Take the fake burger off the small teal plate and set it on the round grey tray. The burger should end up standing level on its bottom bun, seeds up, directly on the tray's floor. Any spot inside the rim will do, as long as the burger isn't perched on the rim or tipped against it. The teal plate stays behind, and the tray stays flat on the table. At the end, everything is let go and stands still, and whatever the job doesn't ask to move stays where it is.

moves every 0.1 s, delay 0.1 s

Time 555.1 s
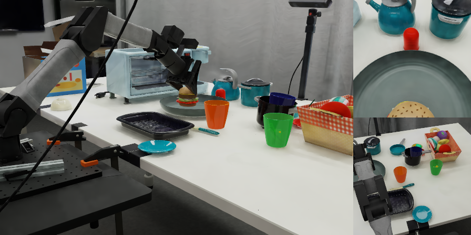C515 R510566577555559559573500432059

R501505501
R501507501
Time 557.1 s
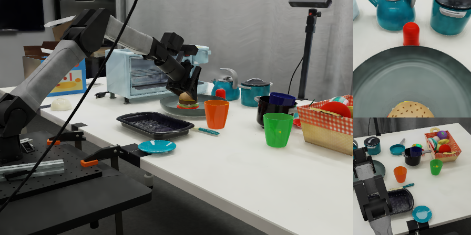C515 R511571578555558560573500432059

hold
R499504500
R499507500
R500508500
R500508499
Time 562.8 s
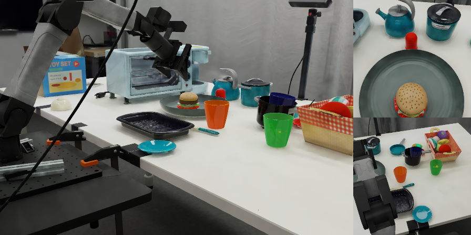C515 R501552567556557560573501432075

R500498500
R500498500
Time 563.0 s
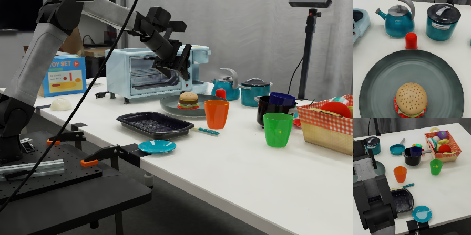C515 R501552567556557560573501432075

R500498500
R500498500
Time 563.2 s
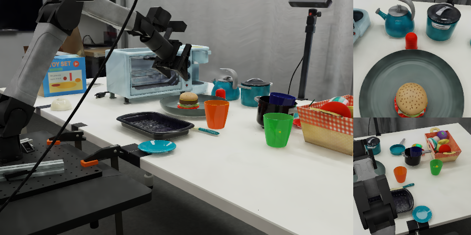C515 R501552567556557560573501432075

R500498500
hold
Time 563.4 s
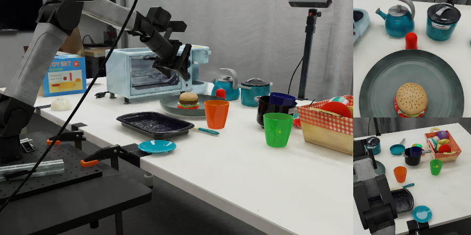C515 R501552567556557560573501432075

hold
hold
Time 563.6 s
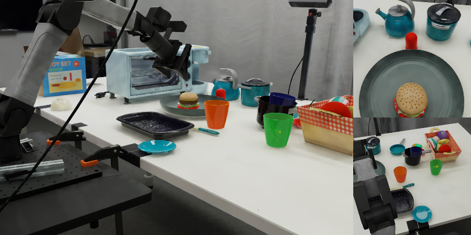C515 R501552567556557560573501432075

hold
hold
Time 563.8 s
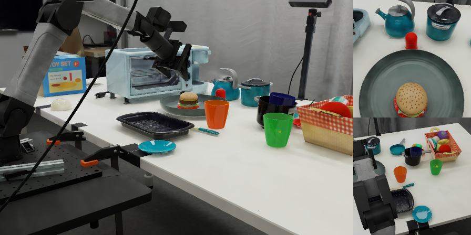C515 R501552567556557560573501432075

done
